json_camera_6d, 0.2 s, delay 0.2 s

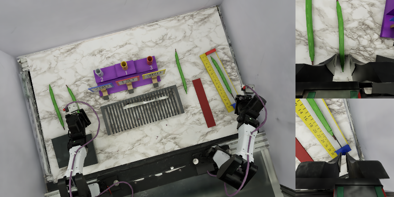R 477 32 1290, 16 -45 88, 99 5 -15, 17. L -356 94 1322, -27 -58 77, 92 -38 3, 41. Camera 1342, 0 -11 -99
{"right": {"position": [0.477, 0.032, 1.290], "rotation": [-0.027, -0.894, -0.447, 0.987, 0.046, -0.152], "gripper": 0.017}, "left": {"position": [-0.356, 0.094, 1.322], "rotation": [-0.274, -0.722, -0.635, 0.924, -0.381, 0.034], "gripper": 0.041}}

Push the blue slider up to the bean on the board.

{"right": {"position": [0.457, 0.035, 1.297], "rotation": [0.013, -0.906, -0.422, 0.996, 0.048, -0.071], "gripper": 0.000}, "left": {"position": [-0.356, 0.094, 1.322], "rotation": [-0.274, -0.723, -0.635, 0.924, -0.380, 0.035], "gripper": 0.042}}
